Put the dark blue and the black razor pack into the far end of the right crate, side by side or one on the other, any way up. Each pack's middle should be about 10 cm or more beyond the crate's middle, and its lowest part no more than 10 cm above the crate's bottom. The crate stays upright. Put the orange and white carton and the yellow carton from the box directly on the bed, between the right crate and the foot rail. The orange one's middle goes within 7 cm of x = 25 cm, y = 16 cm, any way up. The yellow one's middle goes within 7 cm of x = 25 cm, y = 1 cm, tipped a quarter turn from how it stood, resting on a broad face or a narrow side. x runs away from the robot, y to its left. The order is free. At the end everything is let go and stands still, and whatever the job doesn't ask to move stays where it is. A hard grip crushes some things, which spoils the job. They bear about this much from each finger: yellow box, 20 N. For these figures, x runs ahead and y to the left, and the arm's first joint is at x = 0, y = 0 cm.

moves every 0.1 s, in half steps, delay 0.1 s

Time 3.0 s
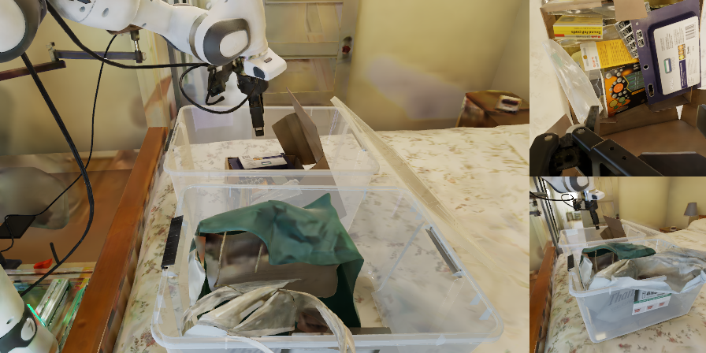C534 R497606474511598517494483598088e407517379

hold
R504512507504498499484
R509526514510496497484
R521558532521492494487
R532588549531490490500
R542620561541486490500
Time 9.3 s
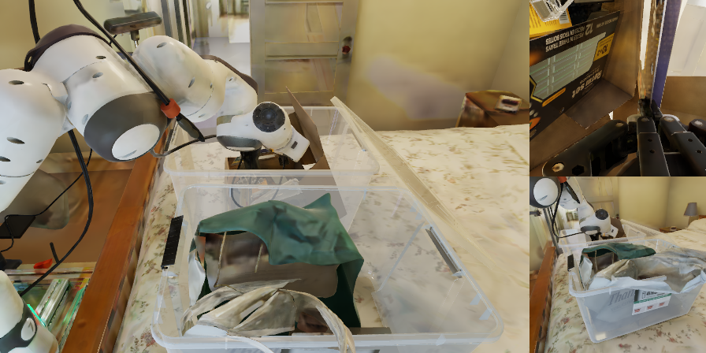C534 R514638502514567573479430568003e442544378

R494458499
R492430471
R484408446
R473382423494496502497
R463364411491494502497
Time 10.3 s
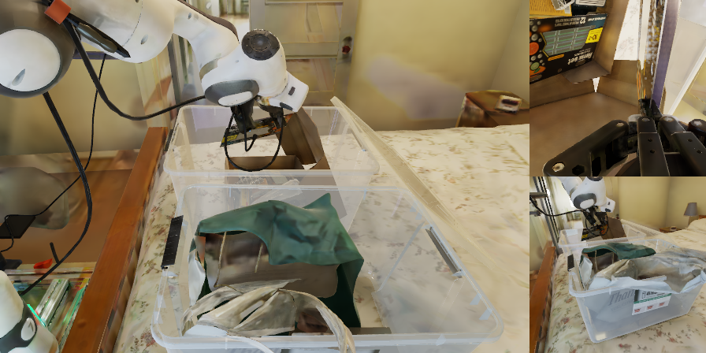C534 R507602485512576564465443574003e418519369

R467342372436464470497
R490360361441456463497
R510374352447450461497
R535408337457442457497
R551432326464434457497
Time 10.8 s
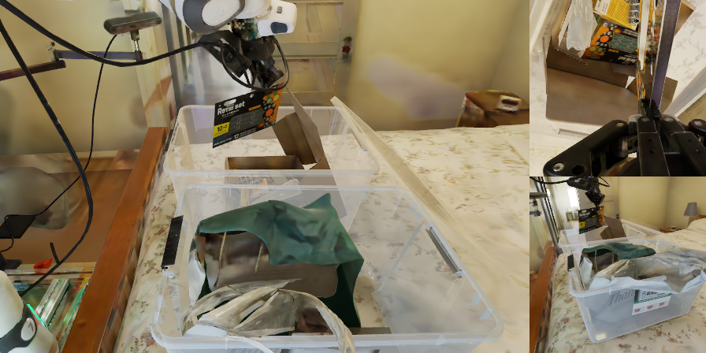C534 R502575461519591537436483575003e396510363

R567462316470430457497
R570482314476428458497
R570496321481430461497
R575502330485430463497
R588512342489436465497
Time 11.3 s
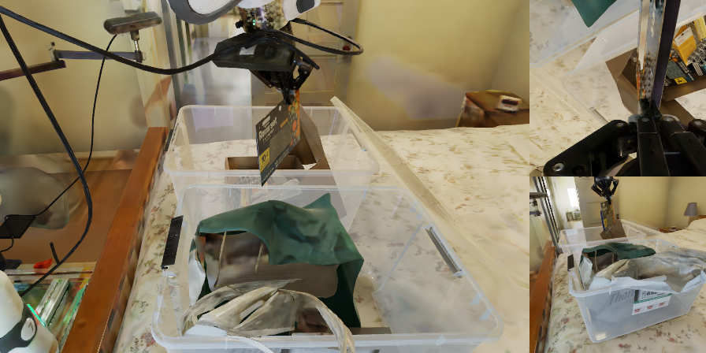C534 R514568426527590533410512542003e387508357

R599520352490440469497
R614536365493450475497
R630548378495456481497
R641558397498464488497
R649562414499470493497
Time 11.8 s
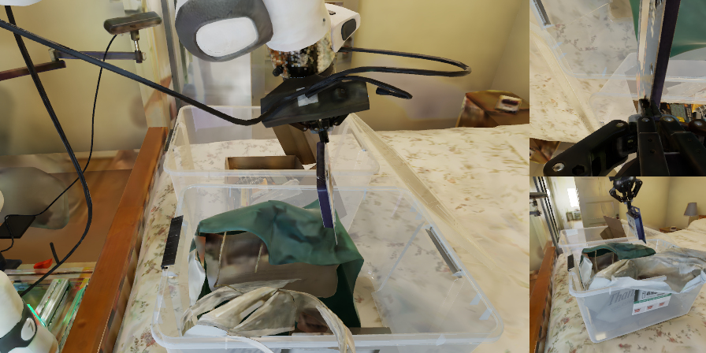C534 R529574396530588537404527511003e392508353

R642556433499474496497
R629550449500478500497
R601534469498482501497
R582520480501484502497
R557506494501488502497
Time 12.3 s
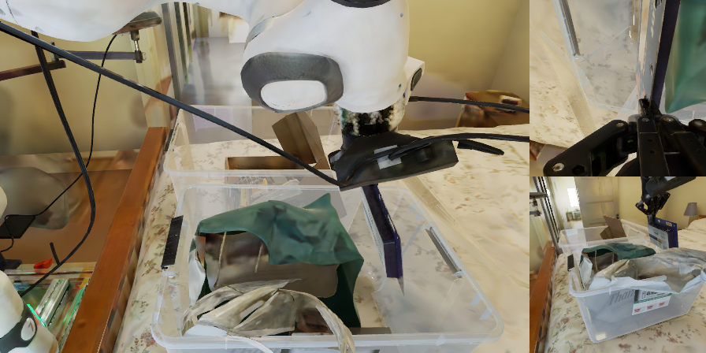C534 R547585381527588540404529501003e410513352

R541496503501490502497
R529492507500492500497
R525492508500494500497
R522496508500494500497
R519498508501494502497
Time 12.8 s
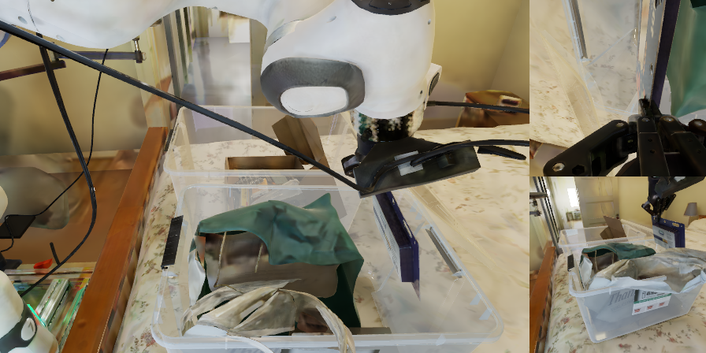C534 R551585380526588541404529498003e415515351

R521498506
R519496505
R515494503
R508494501
R502494499
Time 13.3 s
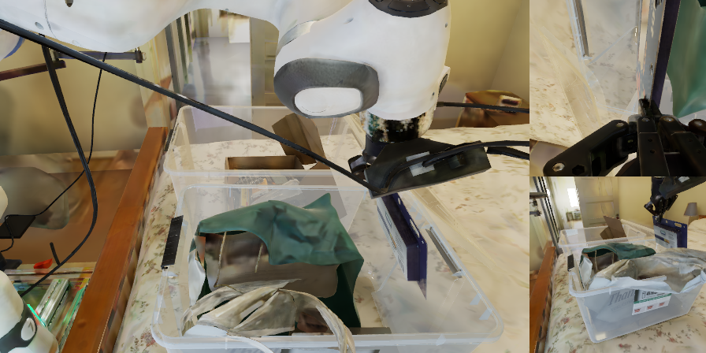C534 R553586381524588541404529496003e418517351

R497496500
R494498499
R494500499
R493500498
R493500498
R494500499
R494500499
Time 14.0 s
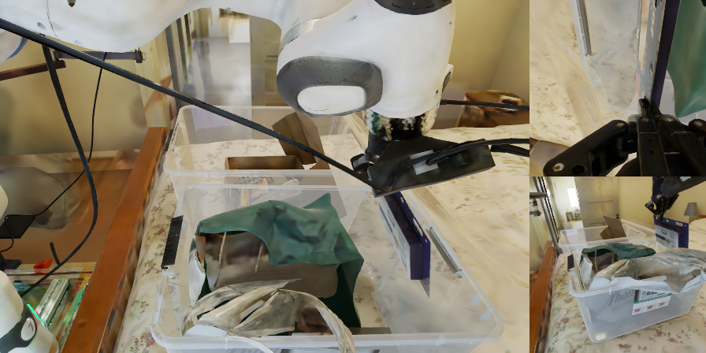C534 R554585381525588542404529496003e419517351

R493500501
R493500501
R498516501498500504497
R503532503498500507497
R515572506496498514497
R529608507495498519497
R544644510492498525497
R559666511490498529497
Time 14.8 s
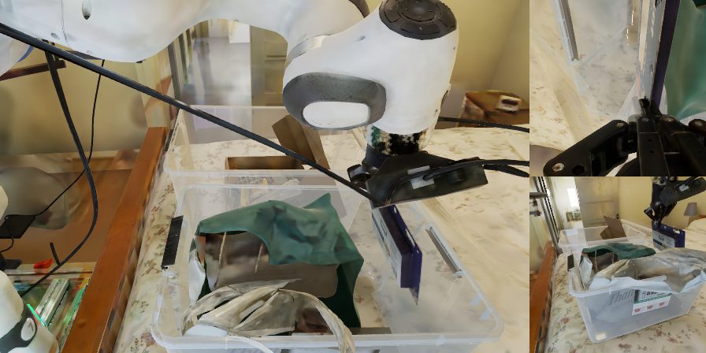C534 R553594382518589542403522495003e422520351

R562670516490498529497
R563666520489498527497
R554656525489500524497
R547648529488502523497
R537638532488502520497
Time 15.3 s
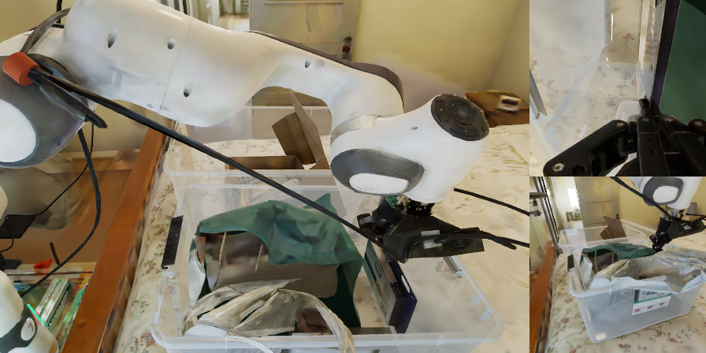C534 R558623385501591541400505492003e440534353

R532634533487502519497
R528616528489502515497
R526604522489502512497
R524590517489502509497
R521580513488502507497
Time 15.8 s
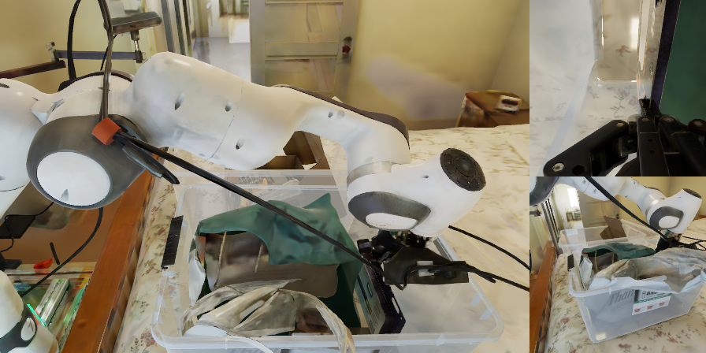C534 R559645391492592539401494492003e451549355

R519578513489500506497
R517578514489500506497
R516572513489500506497
R516566510490502503497
R516546507490502503497
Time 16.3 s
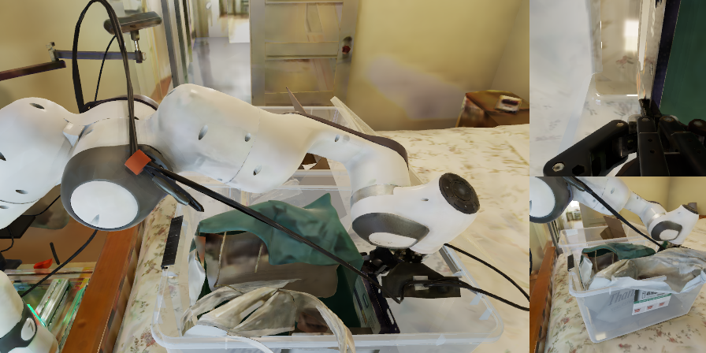C534 R560657394488592538401490491003e455558357

R514532501490502500497
R513526497490500500517
R511526494490500500517
R511526494490500500515
R509524495490500500506
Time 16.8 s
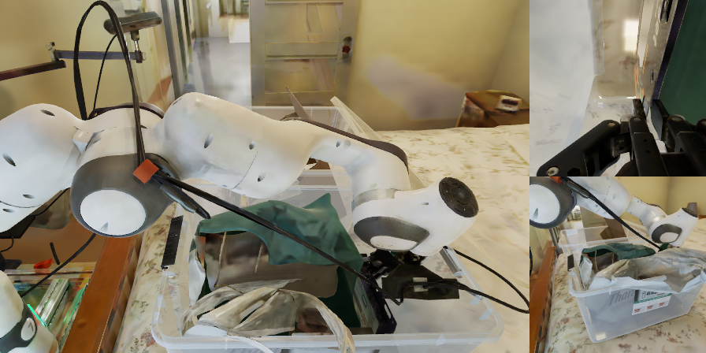C534 R561659395488592537401490492017e456561357

R509520498493500501500
R506512501494500499500
R506504501
hold
R500496497
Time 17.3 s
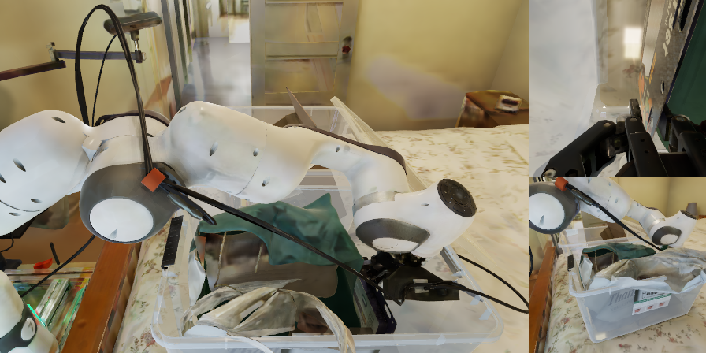C534 R562663395487593534401490492020e457564358

R499496496
R497498497
R502500499501500494500
R506500501501500489500
R515500503501500479500
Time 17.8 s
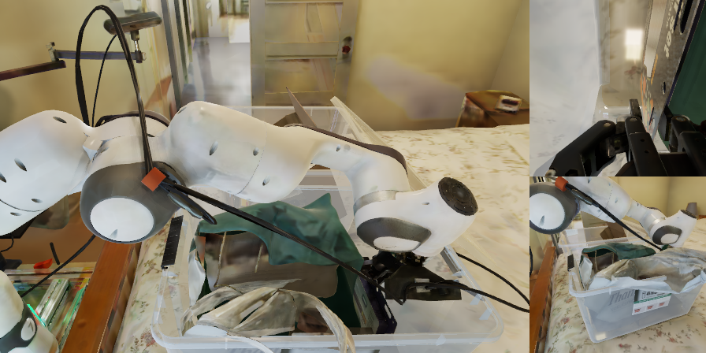C534 R563662394488593534401490492020e457564359

R523502502502500467500
R523500502503498466500
R517494502503496469500
R506490501505496478500
R498490501504496483500
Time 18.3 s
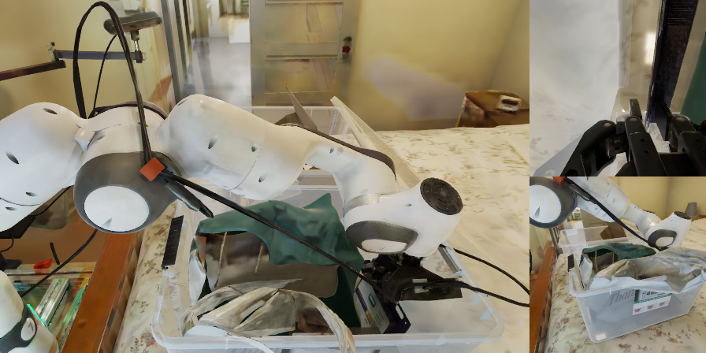C534 R567664394500595532400502493020e456560359

R495490504505498488500
R494490505505498491500
R491492505505500493500
R491492505505500493500
R491494505505500496500
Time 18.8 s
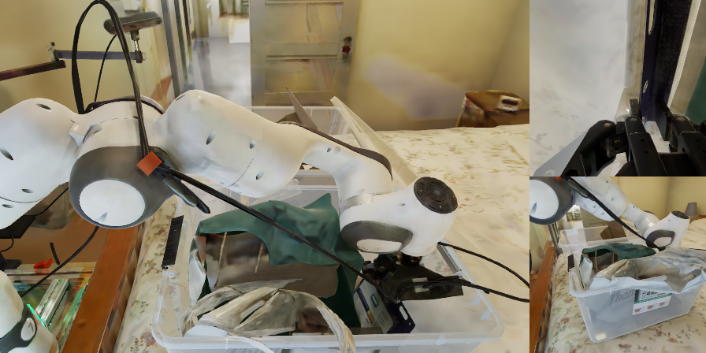C534 R568663394504594533401507492020e455558359

R486502501
R482510500
R482516497
R487516497
R493512498
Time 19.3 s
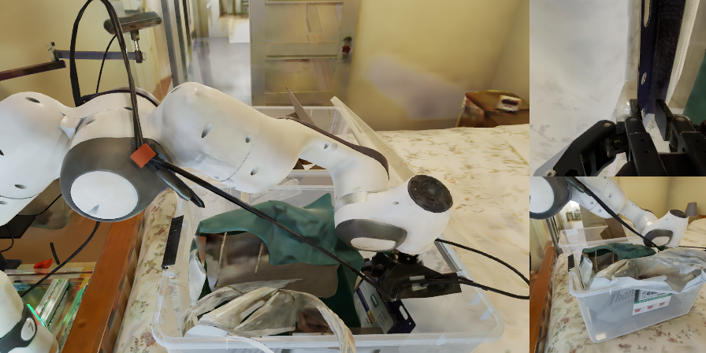C534 R567661395506594534401509492020e454555359

R497506500
R500506500
R500504500
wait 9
R502484499500500500525
R502466496500500500525
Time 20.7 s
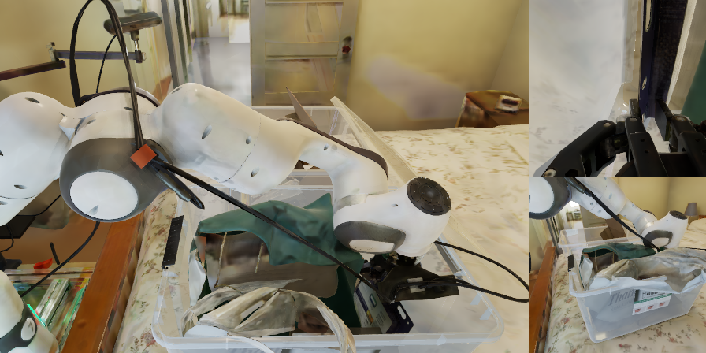C534 R566662394505594534401508492022e453555358

R501422489500500500521
R502378480500500500512
R498332476
R494304471
R479294471495502497500
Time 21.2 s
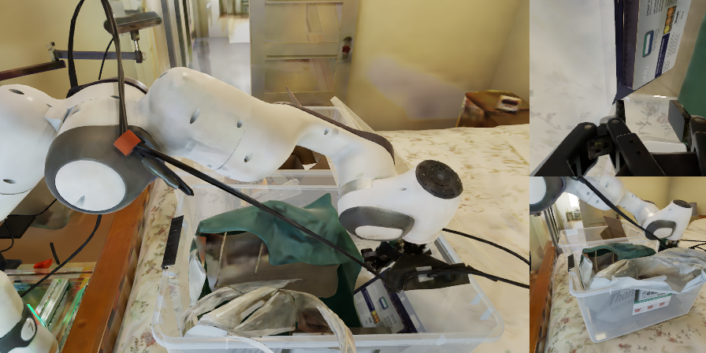C534 R568649393506593536401509492045e451550357

R464298472491504492500
R443310474487508487500
R420322475483510486500
R396334487483522488486
R382340495484536490486
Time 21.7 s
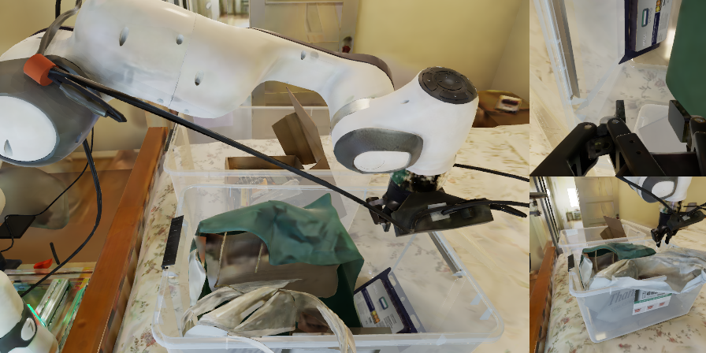C534 R564614390513593533401516494043e438532355

R372368517487560497489
R365396533493580504500
R363430548497596513500
R397460535500578510500
R402474539503584513500
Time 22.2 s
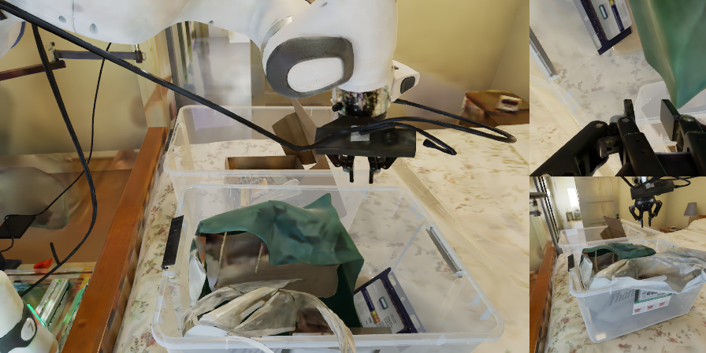C534 R544593398520595522406512531031e415516358

R436484516501564507500
R428480528503578510500
R446478519502560506500
R428472536503576510500
R442472524502558509500
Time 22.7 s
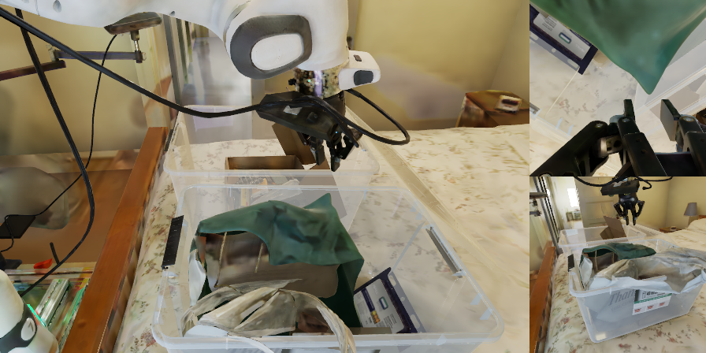C534 R531591405519597517424503565031e406512358

R421468539503578513500
R404466550505592519500
R415470538503578516500
R406470549503584516500
R432476527500564510500
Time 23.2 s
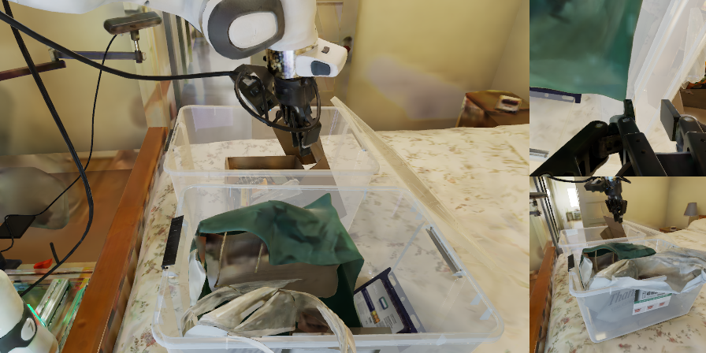C534 R517588416515598513466492594031e399510359

R420480538499580514500
R413488548496592514500
R426490540495578512500
R418494554492586512500
R441494533494564508500
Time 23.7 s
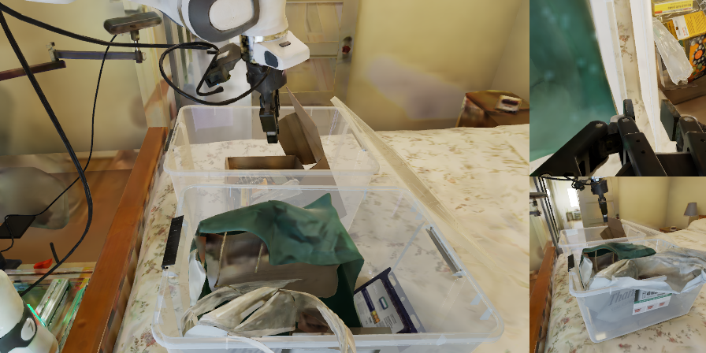C534 R503588427510599508514491599031e395509360

R436502542489578509500
R453500528489560506500
R440510547485578510500
R458506537488560507500
R452526558482578510500
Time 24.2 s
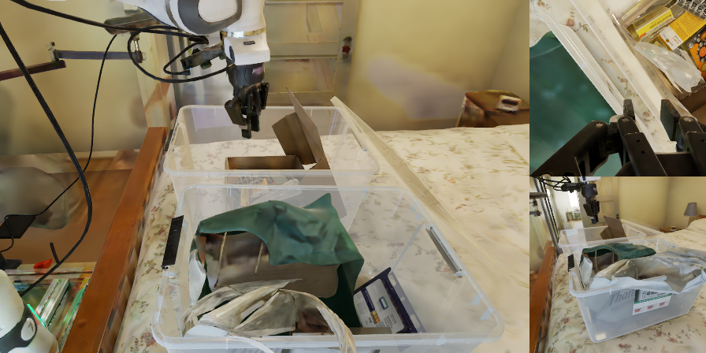C534 R491590436505600501553497585031e394509362

R447542577479594512500
R451574589476604515500
R461602597473604514500
R491630580476588512500
R516650564479574509500
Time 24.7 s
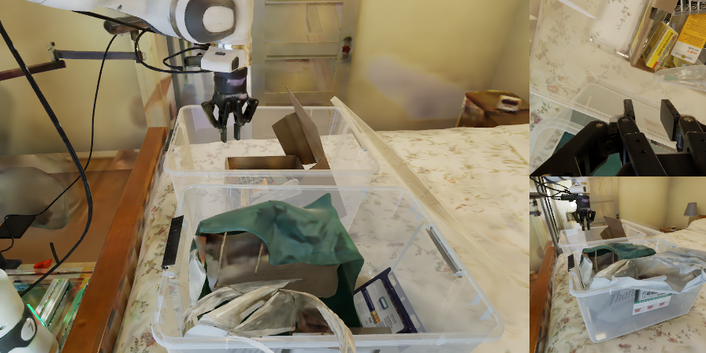C534 R478604450492599491590511543031e402513370

R543656543485556507500
R561656533488542502500
R566636526493530498500
R563618523495524497500
R553582524496518495500
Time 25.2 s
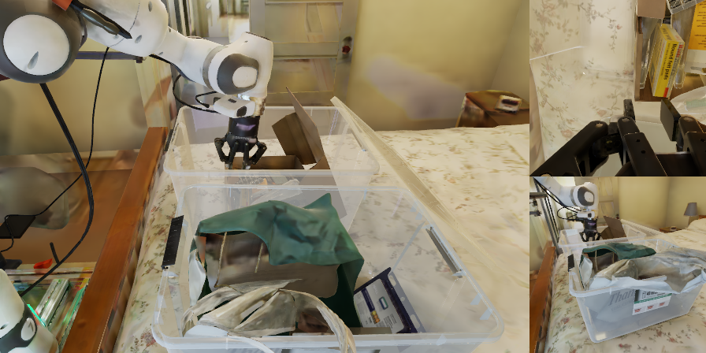C534 R481634455481597486597521513031e417523382

R545556523496512493500
R536524522496508493500
R530504517498506491500
R525492515498504491500
R524488511498504491500
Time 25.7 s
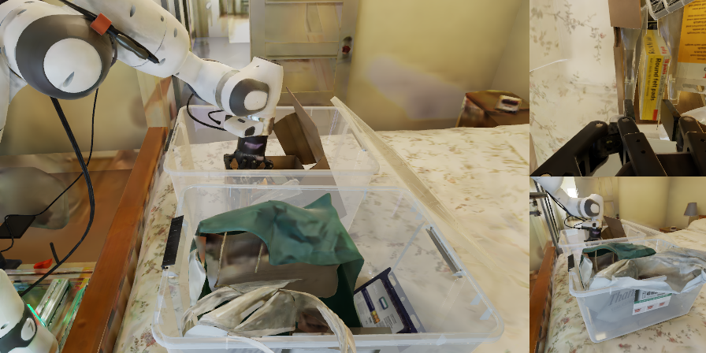C534 R484645457479597486597522508031e423530386

R523490509498502491500
R522490508498502491500
R516494507498502494500
R511498507
R505500503
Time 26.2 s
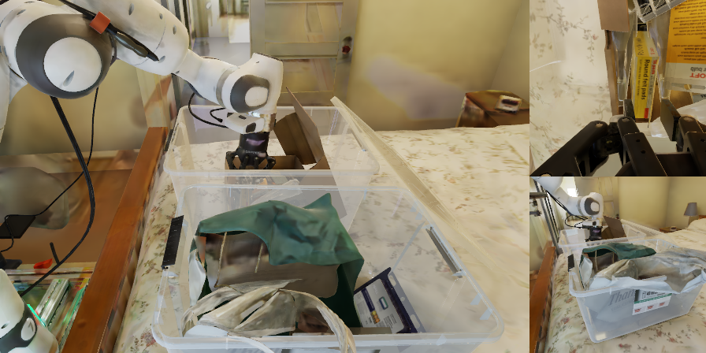C534 R487643458482597486598519506031e423530386

hold
hold
hold
hold
hold
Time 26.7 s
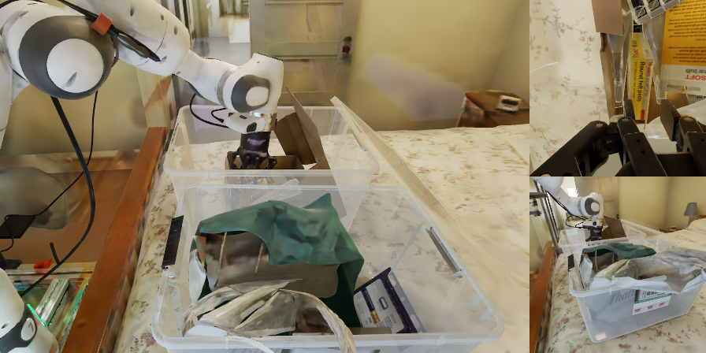C534 R487644459483597485598518506031e423531387

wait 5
R495516494
R491534489
R487552487
R486564486502498499500
R490564488
R491560489
R495540491
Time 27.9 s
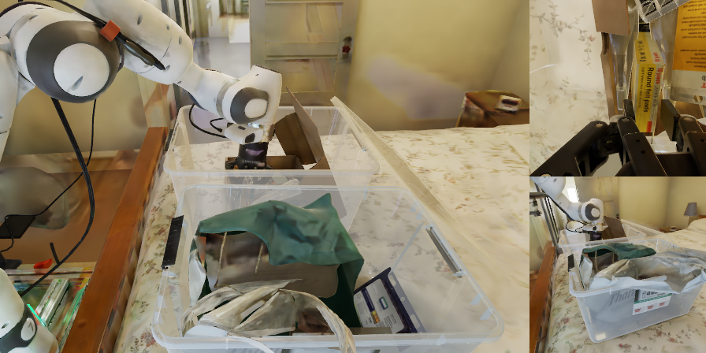C534 R485652457482597485598519506031e424532388

R498524494
R499510496502498496491
R500504497502498496491
R499504496502498499494
R496502495
